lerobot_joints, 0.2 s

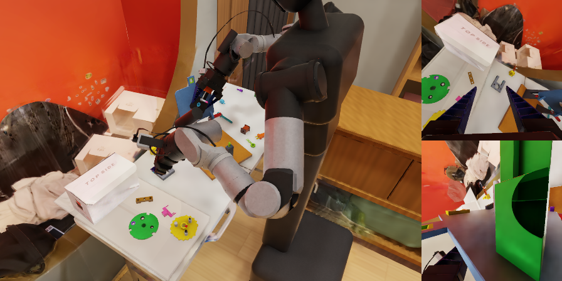R joints -45 -46 42 -110 -64 55 -2, 402 5 205, 33 60 -72, -41 -60 -69, 70. L joints 19 49 11 -136 35 61 35, 359 349 202, 71 0 -71, 35 -86 36, 70. Camera -172 843 942, 38 -62 -68, -85 -53 0
{"right_j1.pos": -45.1, "right_j2.pos": -45.9, "right_j3.pos": 42.4, "right_j4.pos": -109.7, "right_j5.pos": -63.6, "right_j6.pos": 54.8, "right_j7.pos": -1.9, "right_grip.pos": 68, "left_j1.pos": 18.8, "left_j2.pos": 49.0, "left_j3.pos": 11.3, "left_j4.pos": -136.4, "left_j5.pos": 34.9, "left_j6.pos": 61.0, "left_j7.pos": 34.7, "left_grip.pos": 68}

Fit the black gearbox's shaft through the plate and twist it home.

{"right_j1.pos": -45.5, "right_j2.pos": -45.8, "right_j3.pos": 42.2, "right_j4.pos": -108.3, "right_j5.pos": -64.6, "right_j6.pos": 54.6, "right_j7.pos": -3.1, "right_grip.pos": 28, "left_j1.pos": 18.8, "left_j2.pos": 49.0, "left_j3.pos": 11.3, "left_j4.pos": -136.4, "left_j5.pos": 34.9, "left_j6.pos": 61.0, "left_j7.pos": 34.7, "left_grip.pos": 67}
